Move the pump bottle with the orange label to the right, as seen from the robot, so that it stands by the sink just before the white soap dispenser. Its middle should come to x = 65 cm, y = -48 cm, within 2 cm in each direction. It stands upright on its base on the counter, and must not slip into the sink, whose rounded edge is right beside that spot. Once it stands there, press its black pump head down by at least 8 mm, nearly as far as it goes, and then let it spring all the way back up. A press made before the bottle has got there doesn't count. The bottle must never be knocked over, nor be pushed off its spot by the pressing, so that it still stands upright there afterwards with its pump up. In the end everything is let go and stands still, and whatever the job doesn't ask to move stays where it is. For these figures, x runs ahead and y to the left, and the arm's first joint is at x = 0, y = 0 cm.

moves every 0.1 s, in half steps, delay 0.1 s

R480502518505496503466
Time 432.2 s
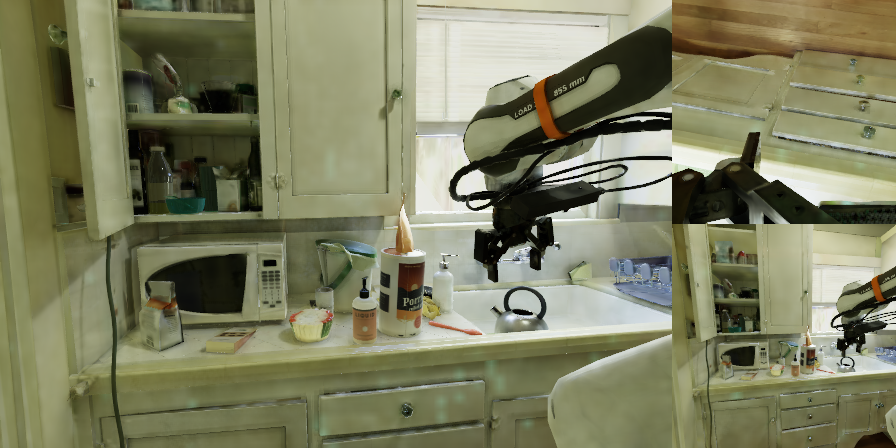C506 R586547411514597518404518480088e593483280

R462504537510494507466
R443506555514490512468
R428508565515488513478
R426510568514488515488
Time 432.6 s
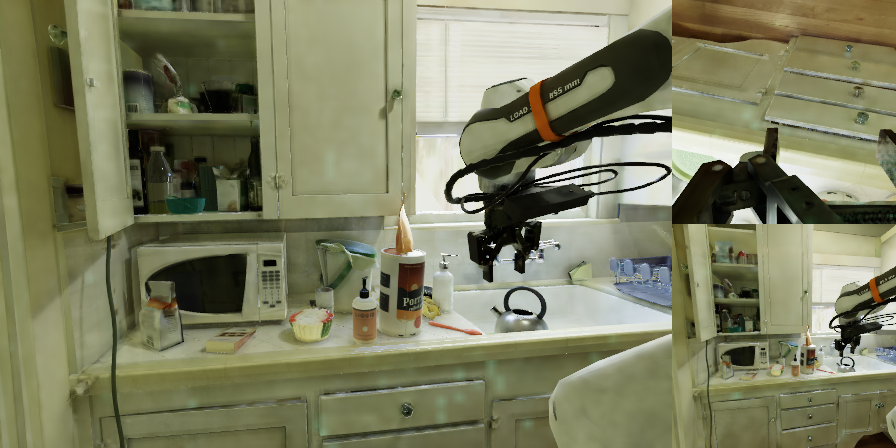C506 R581547416511597523404517477062e593482281

R425510570516490516500
R426510573516490516500
R428510569516490516500
R428510569516490516500
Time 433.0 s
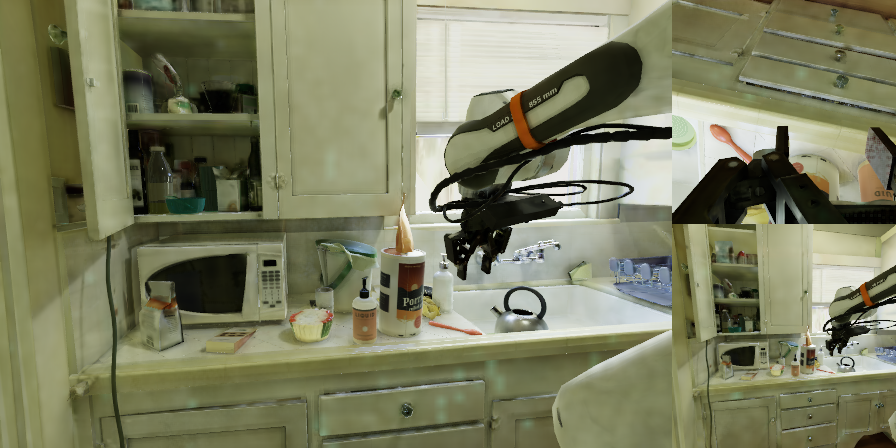C506 R571549426504595532405513472055e594479287

R428510572516490519500
R429510570515490517500
R431510572516488516500
R430510573516486516500
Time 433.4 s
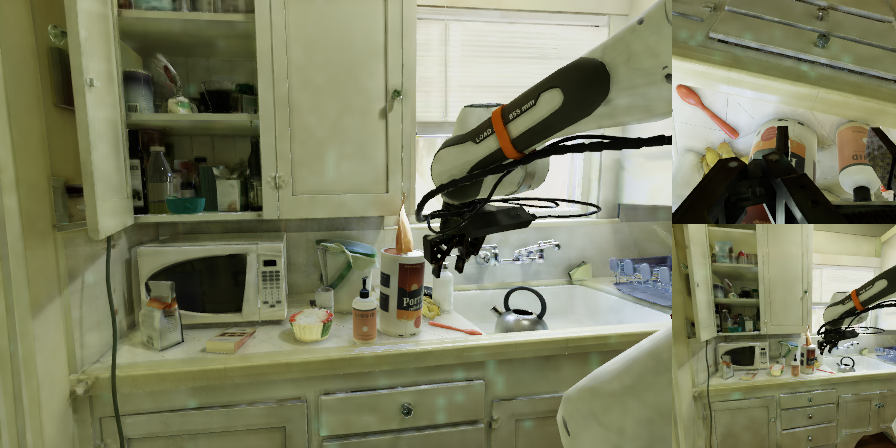C506 R559550437494591541406508468055e594476296

R433510573516486516500
R432510574517486514500
R431510579517486514500
R434510578515486513500
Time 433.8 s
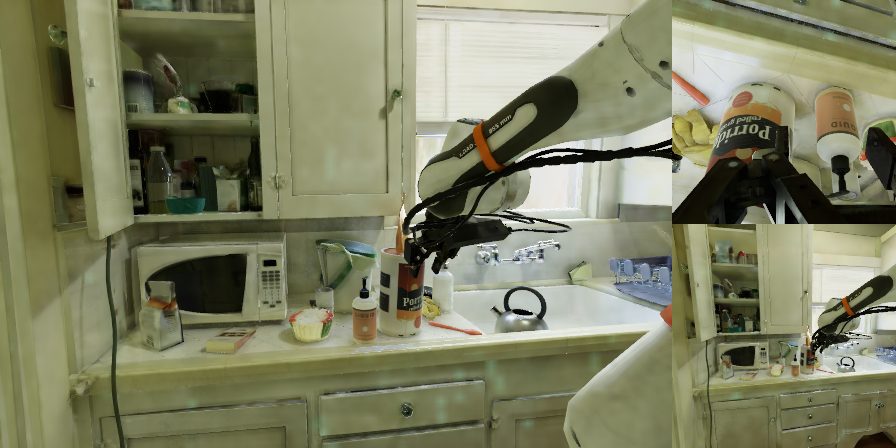C506 R550552445485587547407504463055e593474304

R434512581515486513500
R440510580516486511500
R448510576515488510500
R456508567514490507500
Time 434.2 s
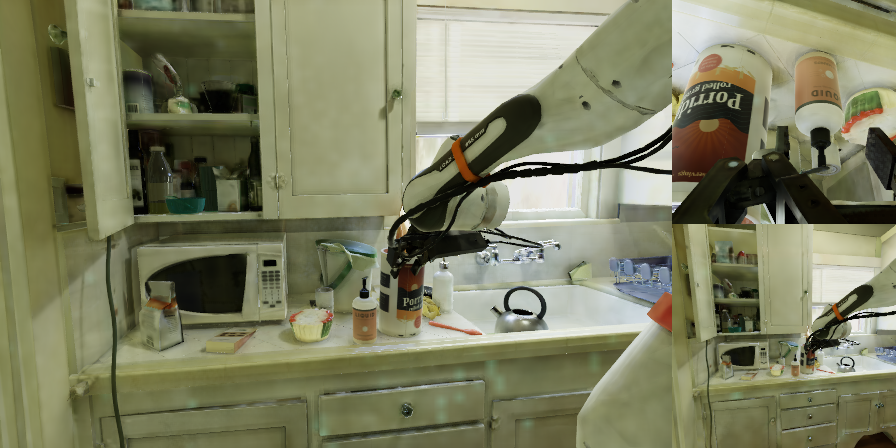C506 R540555454476581553409501458055e591472314

R465506558511492505500
R473506549509494504500
R478504543509494504500
R484502537508494503500
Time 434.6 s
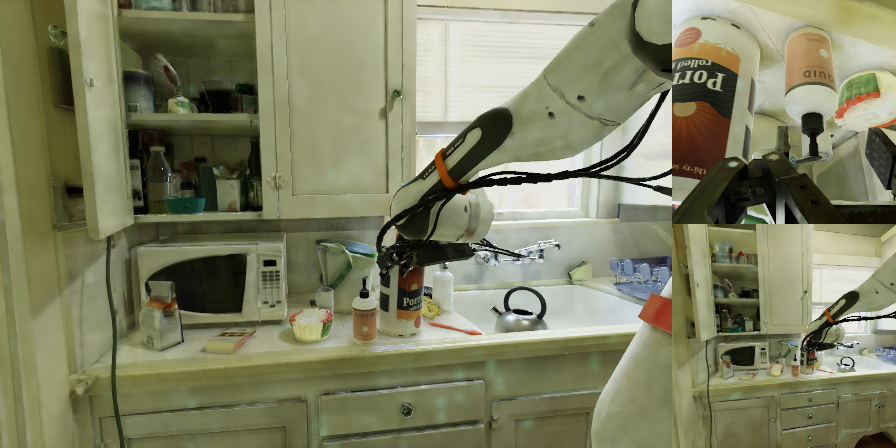C506 R534558461471578556411500454055e588471323

R486500534508494503500
R488498531506496502500
R487498530506496502500
R487498530506496502500
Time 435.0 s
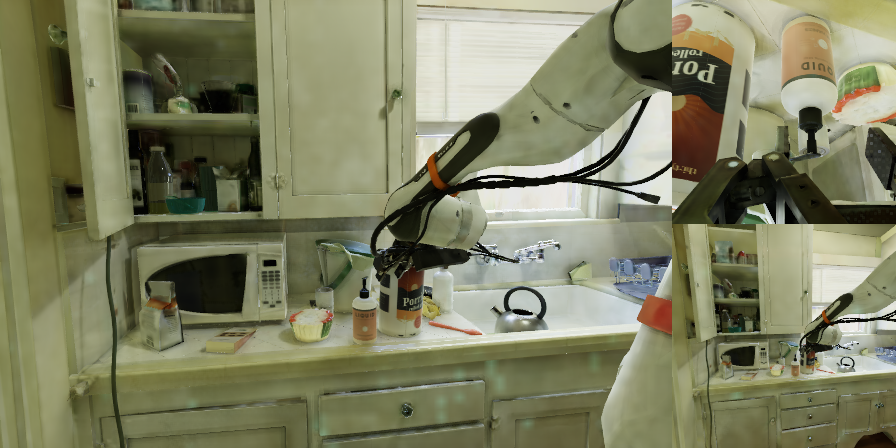C506 R532559463469576557412499453055e587471326

R490498525506496502500
R494496523504498501500
R497494518
R499490516
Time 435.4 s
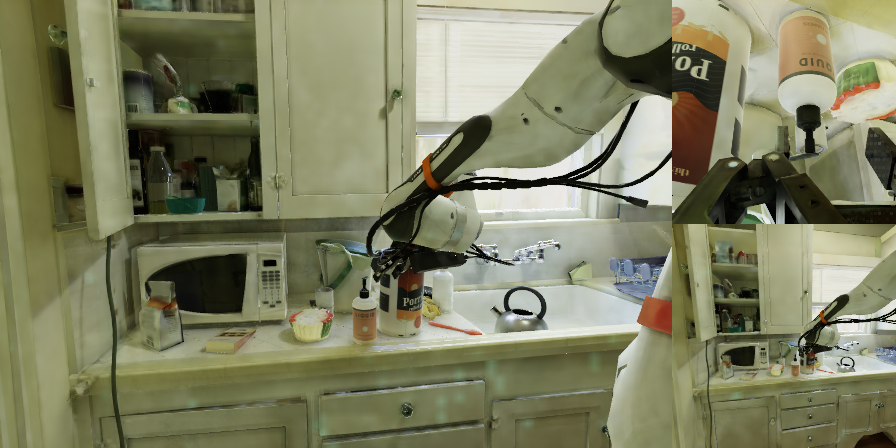C506 R531560465468576557412499452055e587471328

R500490514
R500490514
R499494512
R499496509
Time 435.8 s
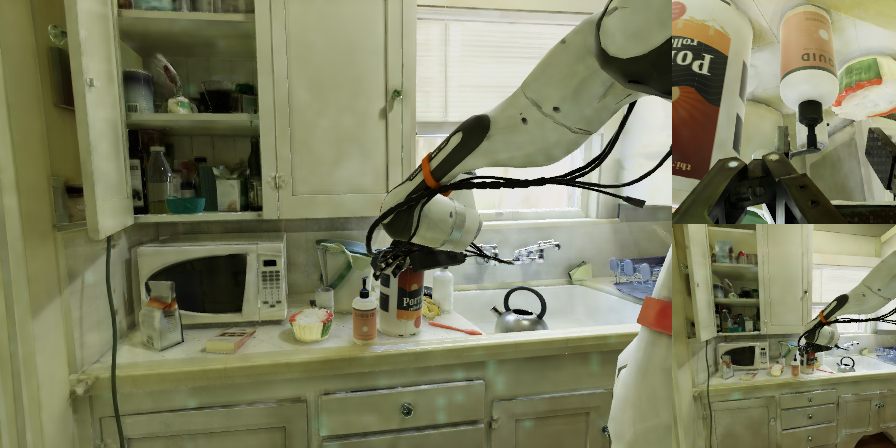C506 R531559466467575558412499452055e586471329

R499500504
hold
hold
hold
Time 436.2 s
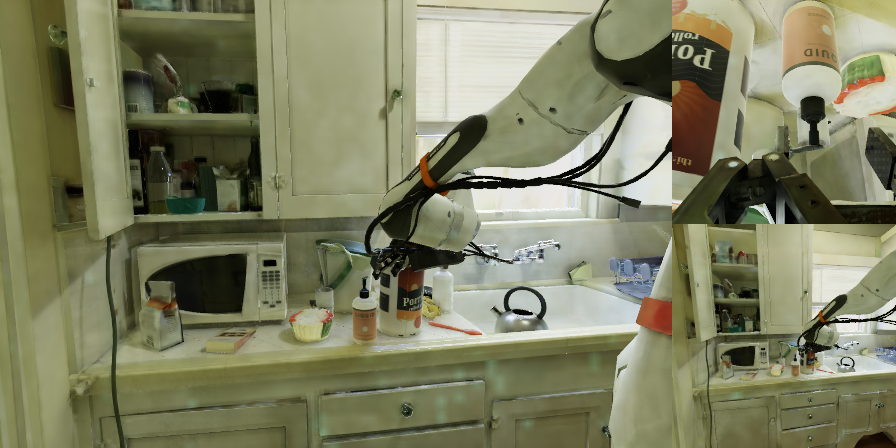C506 R531559467468575558412500452055e586472330

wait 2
R487516518502500501492
R477534537502500501492
R466550557501500498494
R461558568
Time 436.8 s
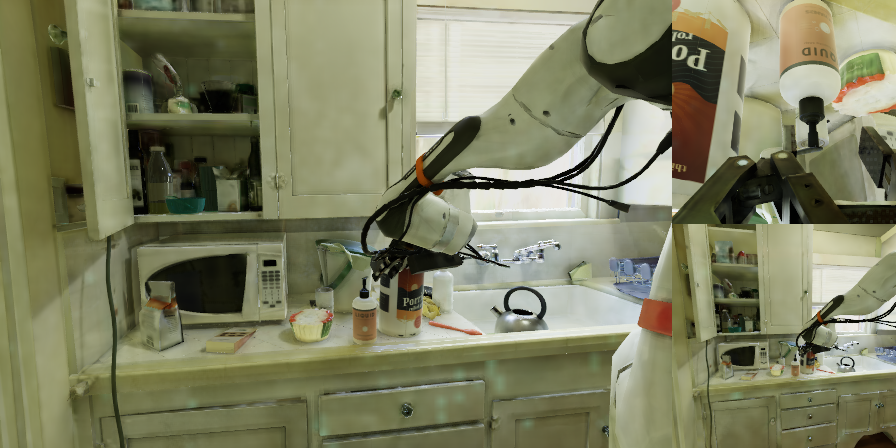C506 R529562469465574558413497451046e582472333

R466548564502500494500
R468542563502500494500
R475536558502500494500
R479532551
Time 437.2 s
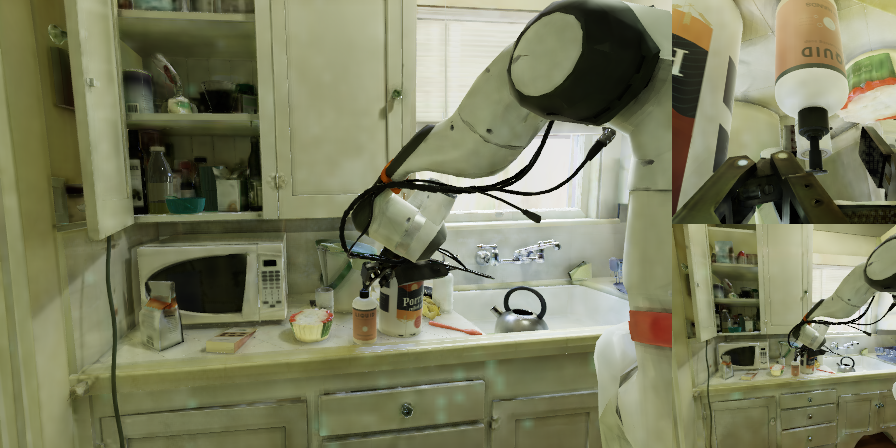C506 R524569477467574559412499452046e569474341

R482530544
R484522533
R486520527
R490518522
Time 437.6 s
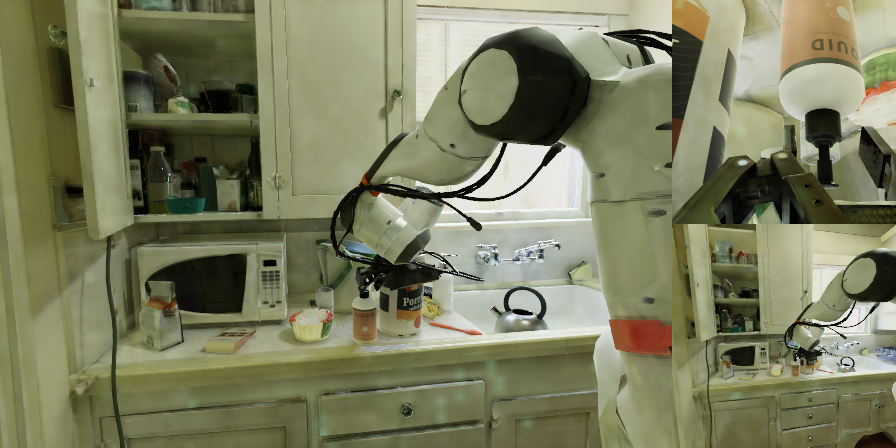C506 R522572481468574560412501452047e561477345

R489518519
R490518518
R490518518
R490518518
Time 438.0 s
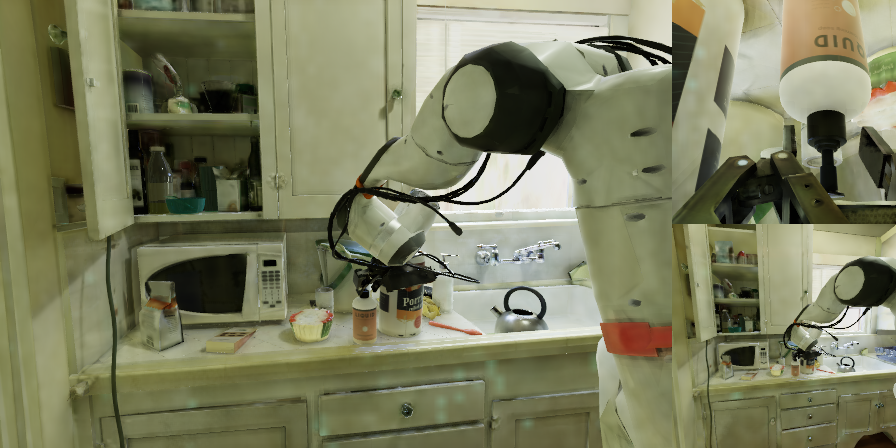C506 R520574484469574560412502452047e557479347

R493514514
R496510509
R497508505
R498506503
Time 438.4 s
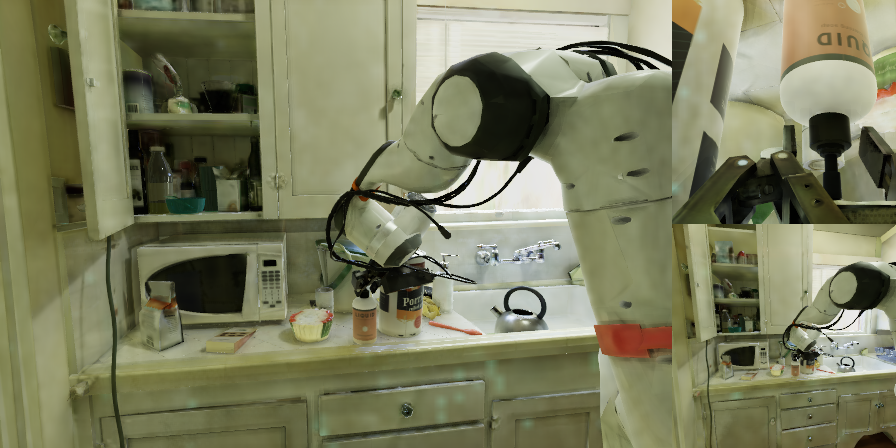C506 R520575486469574560412502452047e555480348

R497506501
R499506502
R500504500
hold
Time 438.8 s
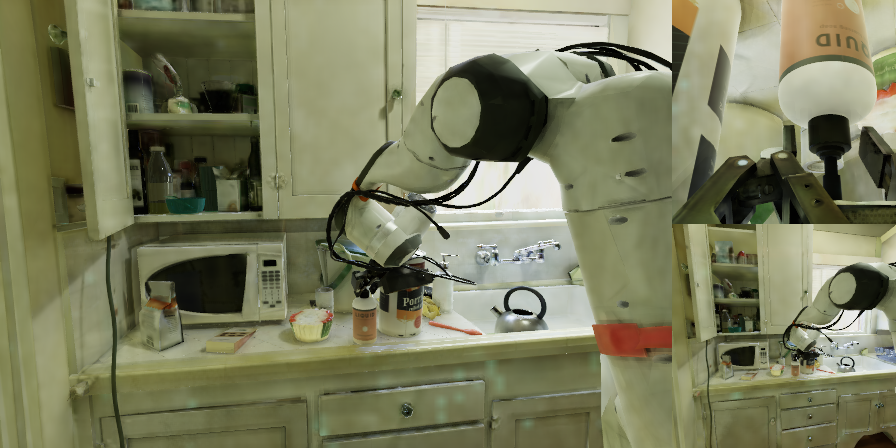C506 R519576486468574559412501452047e555480349

hold
hold
hold
hold
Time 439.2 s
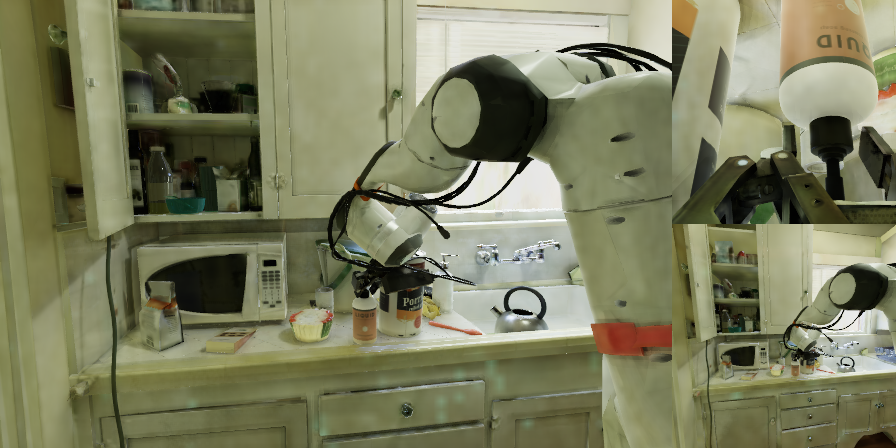C506 R519576486467575558413500451047e555480349

hold
hold
R500500500500500500460
R500498500500500500460
R500498500500500500460
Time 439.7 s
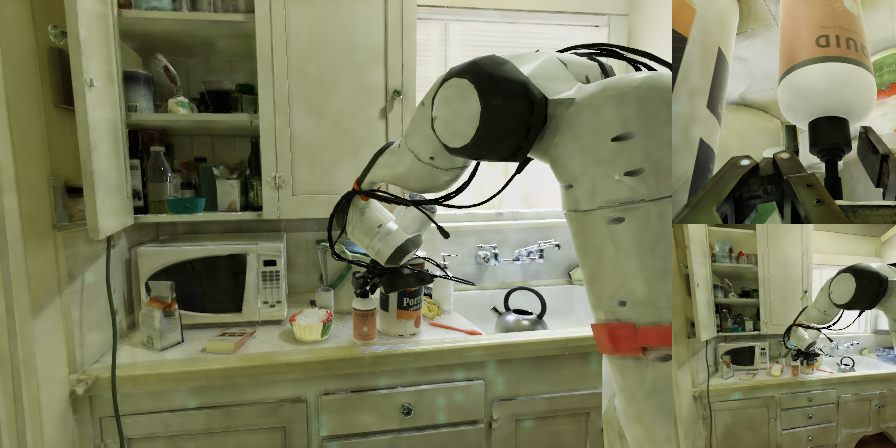C506 R519576486467575558413500451035e555480349

R500500500500500500466
R500500500500500500473
R500500500500500500474
R500500500500500500474
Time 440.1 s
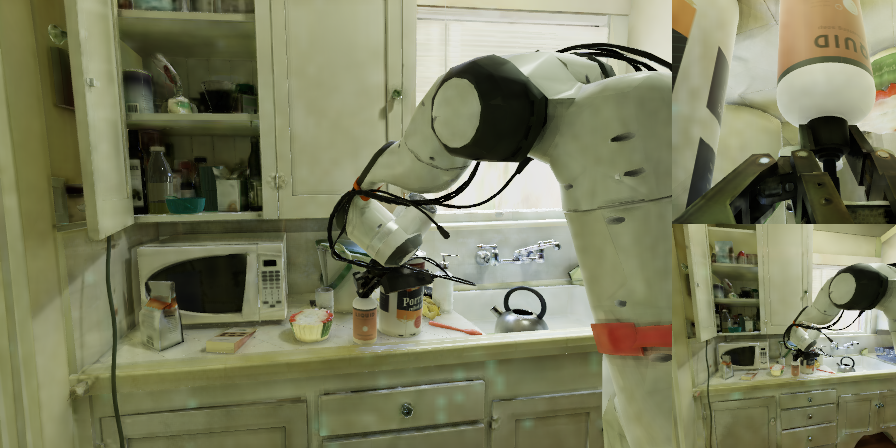C506 R519576486467575558413500451027e555480349

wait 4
R501484498
R501468498
R507446490
R509426480
R506434477
R502456472498500506490
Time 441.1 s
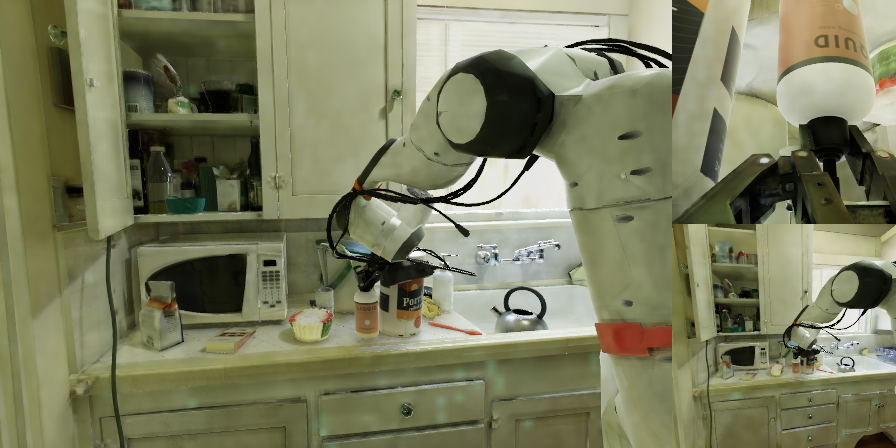C506 R520569487469575559413503451027e557479347

R502478472498500506490
R501492477
R499496480
R499494484
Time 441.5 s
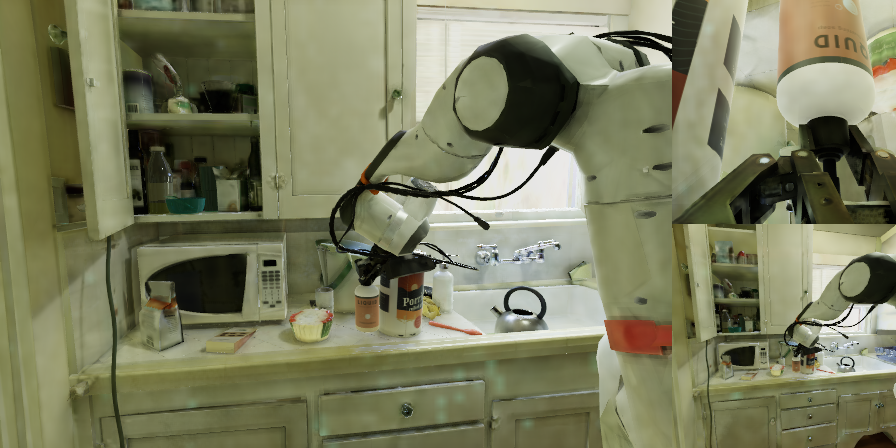C506 R521567485468575559413501451027e561477346

R499490487
R501490491
R503492495
R503494499
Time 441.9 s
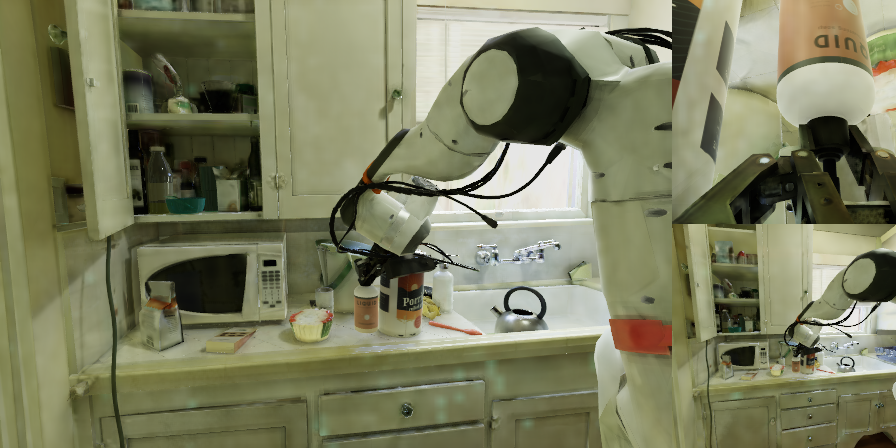C506 R520567484467575558413500451027e562476345

hold
hold
R499502504
R499502504
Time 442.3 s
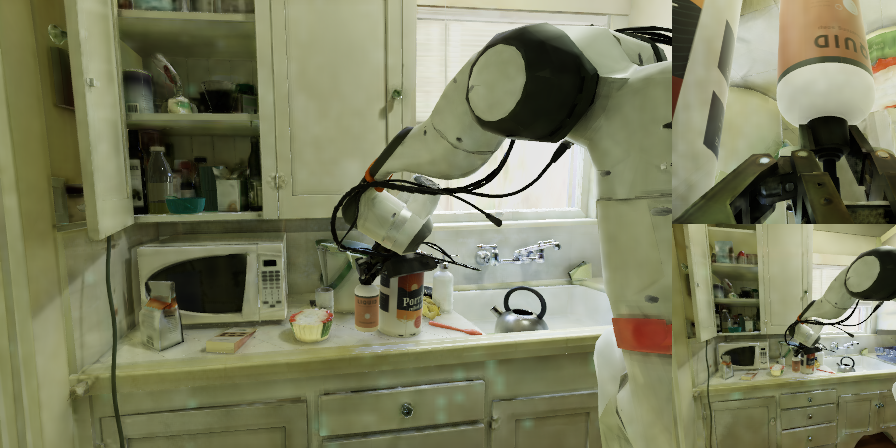C506 R521566483467574558413499451027e563476344

R499502504
R501502503
R501502503
R501504503
R501504503
R518502478500492500490
R535502453500482500490
R535500453500480500490
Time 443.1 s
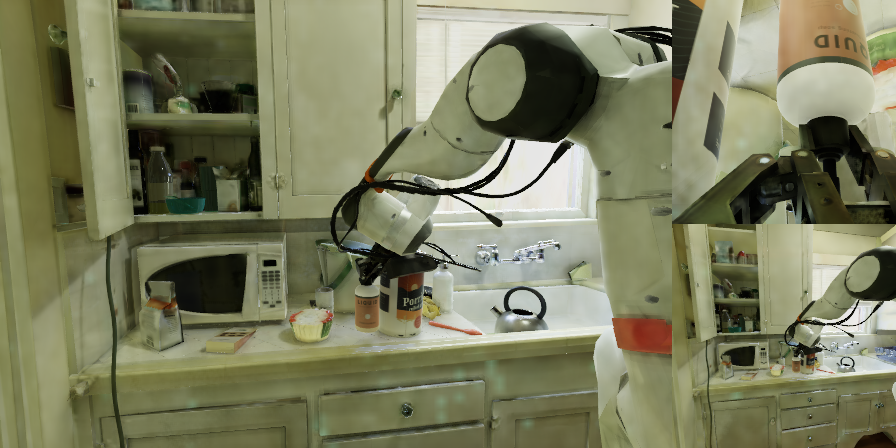C506 R522567482467575558413501450027e565475343

R551490443501476503490
R560482434499472504490
R568482426499468504490
R549482436498474506490
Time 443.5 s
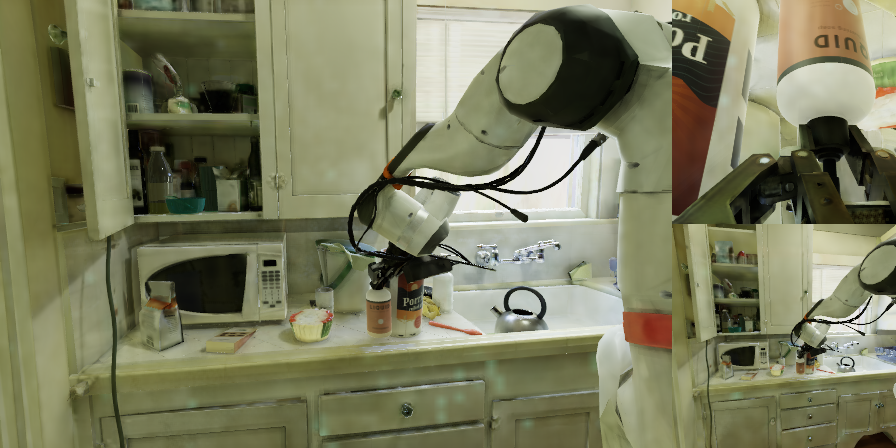C506 R529568477465575556417503444027e572474341

R555482441499476509490
R561482447500480507490
R574486449498480506490
R556486458498484506490
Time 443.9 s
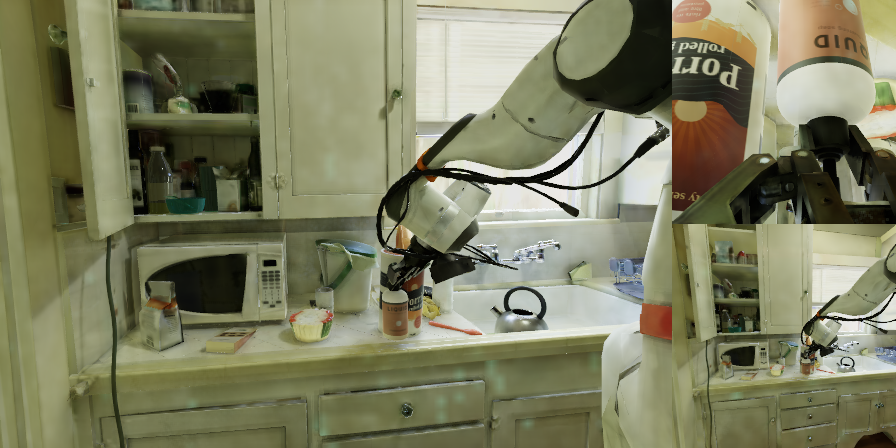C506 R539567471460575553421502438027e584472336

R560484469500490507490
R565484479501494506490
R578486486499498504490
R558488487
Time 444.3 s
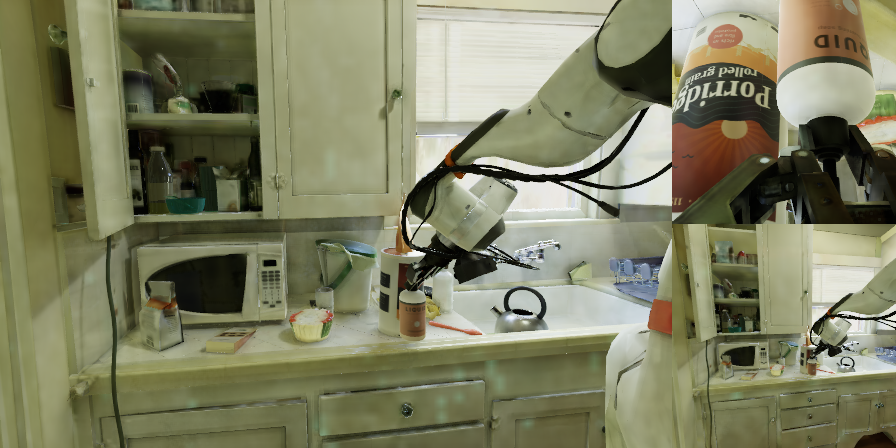C506 R550566469459575552422501438027e591472332

R561486496499502504490
R564486505499508504490
R577488515501514503490
R558488511501510503490
